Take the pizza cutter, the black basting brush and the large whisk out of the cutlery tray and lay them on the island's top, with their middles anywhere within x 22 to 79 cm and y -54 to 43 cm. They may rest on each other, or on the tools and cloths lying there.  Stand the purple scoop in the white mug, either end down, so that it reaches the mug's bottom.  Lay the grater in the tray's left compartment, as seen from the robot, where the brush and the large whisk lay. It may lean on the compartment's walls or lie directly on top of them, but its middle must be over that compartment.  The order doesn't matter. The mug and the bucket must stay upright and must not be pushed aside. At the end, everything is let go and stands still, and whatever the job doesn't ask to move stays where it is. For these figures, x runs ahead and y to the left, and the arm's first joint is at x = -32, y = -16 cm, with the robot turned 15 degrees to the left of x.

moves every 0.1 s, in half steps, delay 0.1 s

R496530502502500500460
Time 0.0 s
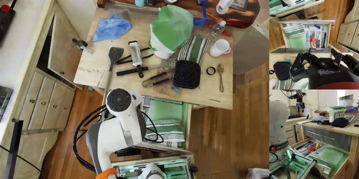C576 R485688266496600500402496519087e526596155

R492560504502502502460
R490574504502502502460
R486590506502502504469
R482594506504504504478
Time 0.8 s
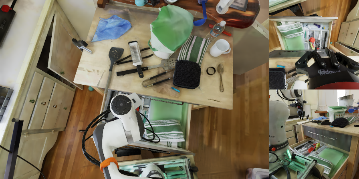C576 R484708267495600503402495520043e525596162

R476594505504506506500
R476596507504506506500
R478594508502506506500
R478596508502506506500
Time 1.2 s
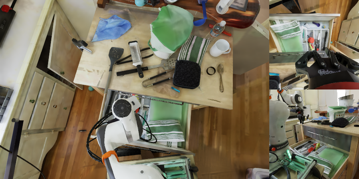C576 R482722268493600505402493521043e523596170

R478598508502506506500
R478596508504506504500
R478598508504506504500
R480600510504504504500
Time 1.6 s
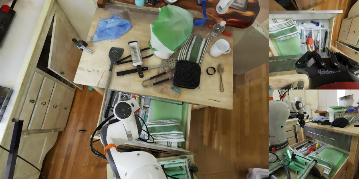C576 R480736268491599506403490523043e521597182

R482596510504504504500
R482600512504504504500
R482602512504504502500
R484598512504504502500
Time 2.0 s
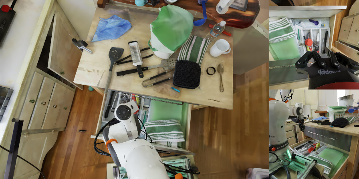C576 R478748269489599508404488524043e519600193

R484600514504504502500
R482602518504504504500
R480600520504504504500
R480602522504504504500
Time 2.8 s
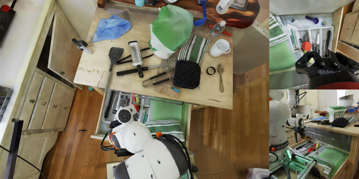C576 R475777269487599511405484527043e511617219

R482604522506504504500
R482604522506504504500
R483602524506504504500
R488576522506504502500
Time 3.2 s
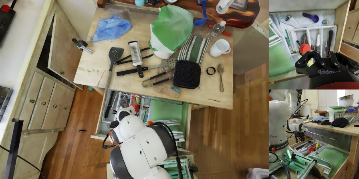C576 R473791270485598512406483528043e506629228

R486570522504504502500
R486560522504504502500
R488554522506504502500
R490548520506502502500
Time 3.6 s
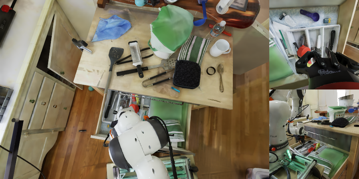C576 R471800270485598513406481529043e503638234

R492542518
R492536516
R494530516
R494526516
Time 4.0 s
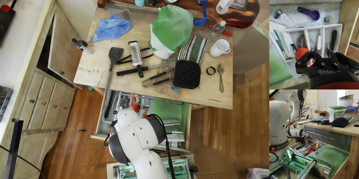C576 R470806271484598514406480529043e502644236

R494526516506502500500
R496526516
R496524514
R498518514
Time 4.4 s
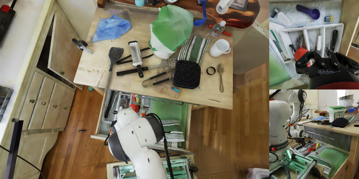C576 R470809271484598514406480529043e501647237

R498512514
R498506514
R498504514
R498502512
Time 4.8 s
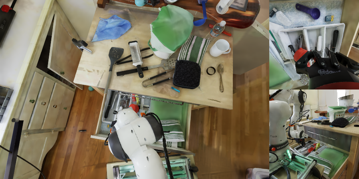C576 R470810271483598515406480529043e500649238

R498502510
R500502506
hold
hold
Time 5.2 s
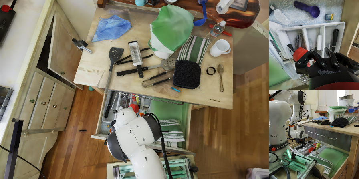C576 R469811273484597516406480529043e499649237

hold
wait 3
R498526514
R497552528502502500500
R497570538
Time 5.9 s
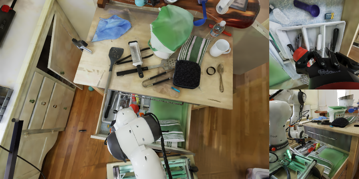C576 R470812274484597517407480529043e499651238

R495582536
R493580528
R492572522
R490560518
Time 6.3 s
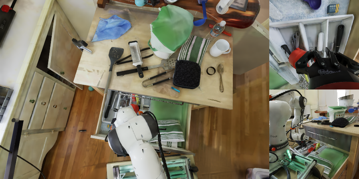C576 R469821278484597517407479531043e498660240

R492548518
R492538516
R494526512
R494522508
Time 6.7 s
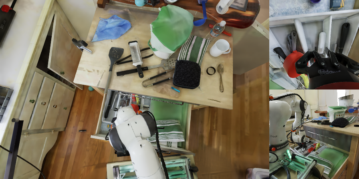C576 R468828279484597518407479531043e498667241

R496520506
R496522506
R496522506
R496520504
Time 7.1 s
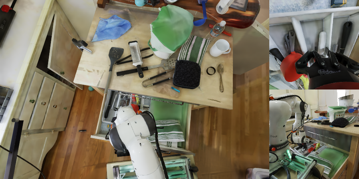C576 R468831280484597518407479531043e498670242

R496516502
R498510502
R498506502
hold
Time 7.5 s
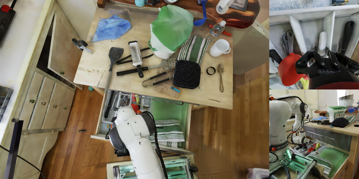C576 R468832281484597519407478531043e497672242

hold
hold
hold
hold
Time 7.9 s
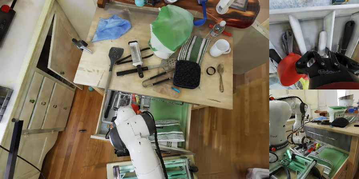C576 R467833281484597518407479530043e497672242

hold
hold
hold
R500500498500502500460
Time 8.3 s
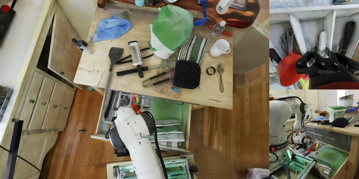C576 R467833281484597517407479530043e497672242

R500500498500502500460
R500500498500502500461
R500500498500502500470
R500498498500502500473
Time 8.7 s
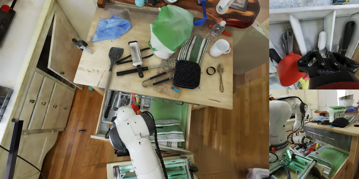C576 R467833281484597517407480530027e497672242

R500498498500502500473
R500498498500500500473
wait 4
R498478498
R496456496
R494424494
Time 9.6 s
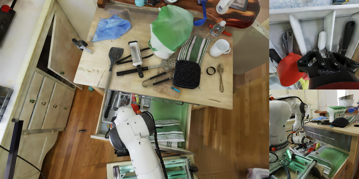C576 R467833281484597517407480530027e497671241

R492396494
R494390492
R496396490
R500424486
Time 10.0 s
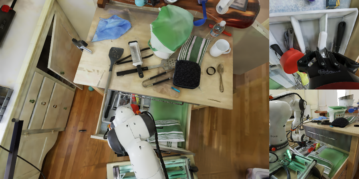C576 R466823282484597519407479529027e497664240

R504450484
R504470484
R504482488
R502486490
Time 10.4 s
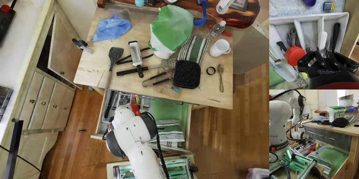C576 R466817281484597518406479529027e497657239

R500486494
R500486496
R500488498
R500492500
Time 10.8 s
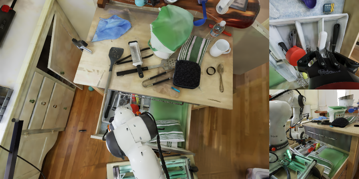C576 R466816280485597518407480530027e497656238

R500496500
hold
hold
hold
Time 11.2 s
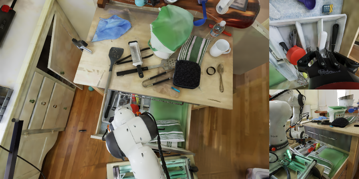C576 R466815280485597517407480530027e497655238

hold
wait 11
R488476492
R478450484
R463406471
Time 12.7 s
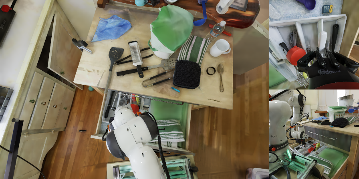C576 R465815279484597517407479531027e497653238

R455368459
R449338453
R465366457
R467360457
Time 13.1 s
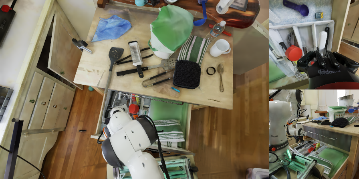C576 R457802277483597518407478529027e495643232

R471358463498502494490
R467346469498502494490
R460332479500502494490
R456322485
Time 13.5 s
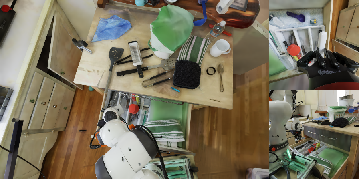C576 R450784274484597517406479528027e494628221

R456320491500502496490
R456322493498502496490
R458326495498502496490
R456330499498500496490
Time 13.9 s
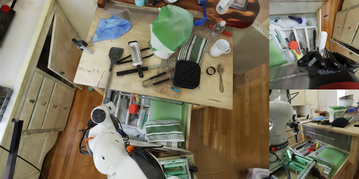C576 R442760274485597516405481526027e496613205

R452334503
R450336509500500494490
R449340523502500494490
R447344535502500494490
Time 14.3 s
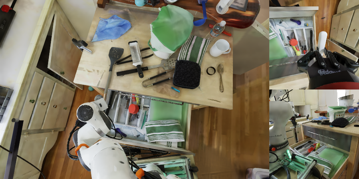C576 R433736275486598515405482525027e503605194

R453366555
R456388569502500494490
R464420585502500494490
R470446595502498494490
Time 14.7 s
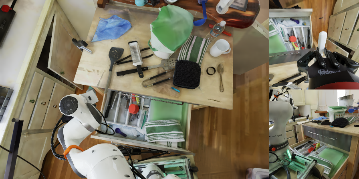C576 R426716281486598515404483524027e506603191

R474464603500498492490
R476484611500498494490
R475494615
R473500615
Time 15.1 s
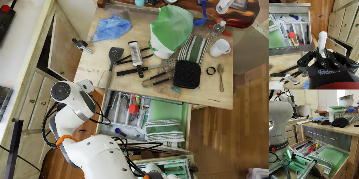C576 R424710293488598515404485523027e502606196

R473504613500498496490
R471504613
R472504611
R469504613498498500490
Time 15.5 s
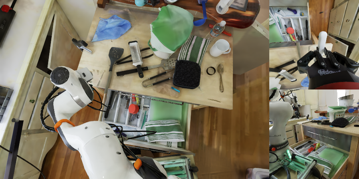C576 R423710308490598515404487523027e497612205

R471506615
R469506615498496500490
R470520609
R468532601
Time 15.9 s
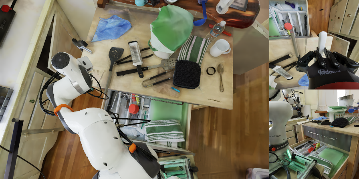C576 R422711322491599514403488523027e492622214

R468530575
R471538555
R471540539
R475538529
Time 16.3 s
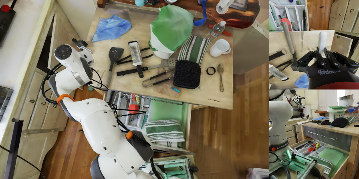C576 R421718332491599514403488522027e489632222

R477532524
R480526520
R482520516
R482514512
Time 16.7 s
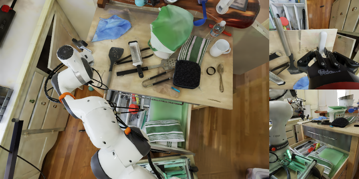C576 R420724334492599513403489522027e488637225

R482512512
R482512512
R482512514504498504490
R482512514506498504490
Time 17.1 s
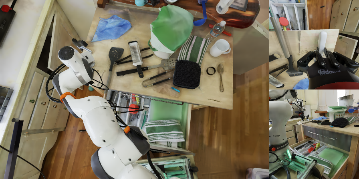C576 R420727334492599512403490522027e487639225

R482508514506498504490
R482502514504498504490
R484498512
R484494512
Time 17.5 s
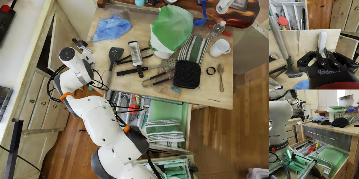C576 R420729334492599512403490522027e487640226

R484494512
R484494510
R484496510
R488498508
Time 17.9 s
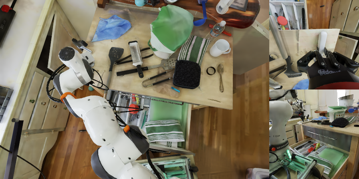C576 R419728335491599513403489521027e487640226

R494500506
R498502504
hold
hold
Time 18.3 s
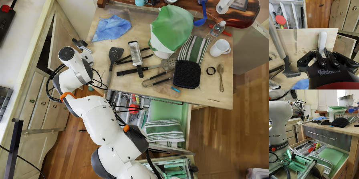C576 R417728336490599514403488521027e486641226

hold
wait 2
R502498498500500500515
R502498498500500500515
R502498498500500500515
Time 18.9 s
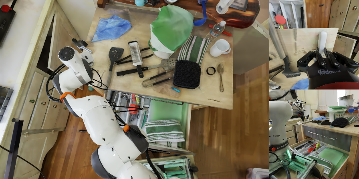C576 R417728336490599514403487521031e486641226

R502500498500500498508
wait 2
R502500498
hold
R502500498
R502500498
hold
R502472490
R500444484
R505414464500500498484
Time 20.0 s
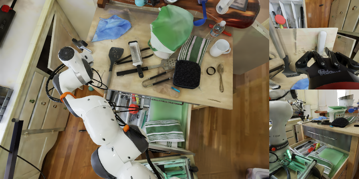C576 R417727336490598514403487521042e487640226

R511394444498502498484
R526414421498502496487
R540442399496504494500
R550470391496506494500
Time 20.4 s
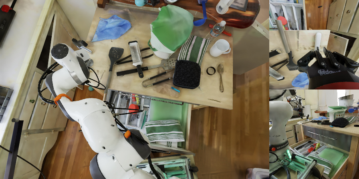C576 R416714332489598515403486520026e488633221

R557492385496506494500
R557504385498506494500
R557508387500506496500
R557510385500506496500
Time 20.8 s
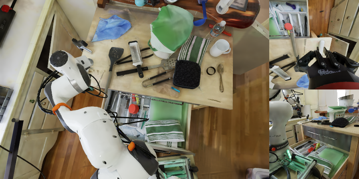C576 R421711319491599512403489521026e492621213

R557508383500506496500
R557506387500506496500
R555504387502504496500
R555506387502504496500
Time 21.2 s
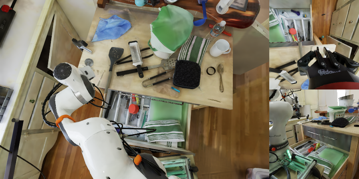C576 R427713305493599510403491523026e498612205

R552508391504504498500
R550520393504504498500
R550530395506504498500
R548536401506504496500
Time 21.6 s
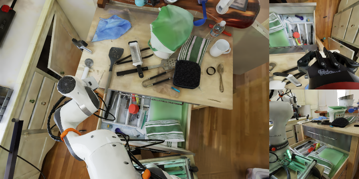C576 R433715292494599510403492524026e503606197

R544552413506506496500
R540564423508506496500
R535570435508504498500
R529582449510504498500
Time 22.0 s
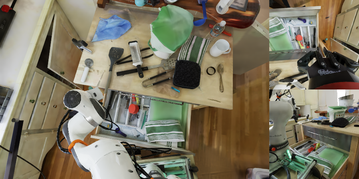C576 R438723281497599511403494525026e507603192

R525586463510504498500
R519588472510504498500
R514596482510502498500
R510602488510502498500
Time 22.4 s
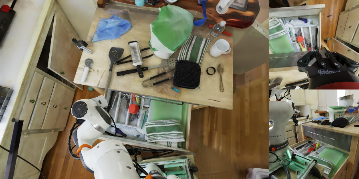C576 R442735276498599515404494526026e505603193

R508602494510502496500
R506604496510502496500
R504604498512502498500
R502602500510502498500
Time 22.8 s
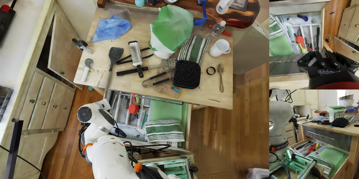C576 R445749276500598519404495527026e499608198

R504604504510502498500
R504604508510502498500
R502600514512502500500
R502600522512502500500
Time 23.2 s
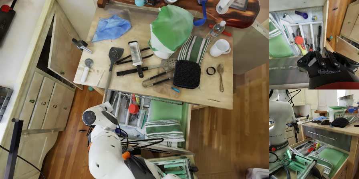C576 R447763277502597523404496528026e491615203

R499602528512502500500
R499600532512500498500
R497600538512500498500
R497600542512500498500
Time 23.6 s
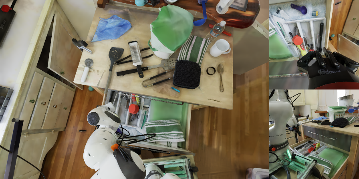C576 R449776281504596527404496529026e482624207

R497596544512500500500
R499598548512500500500
R499598550512500502500
R499596550510500502500
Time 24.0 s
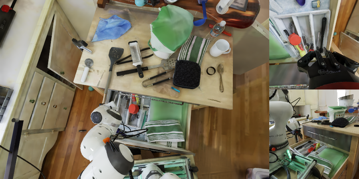C576 R451788287505595532404496528026e474636211

R497594548510500502500
R497588544510502502500
R495580538510502504500
R495568532508502504500
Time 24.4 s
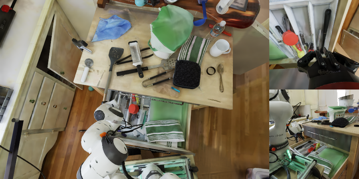C576 R453799294506593536404496527026e469649214

R493558524506502504500
R492546520506502504500
R492538516504502504500
R494534512504504506500
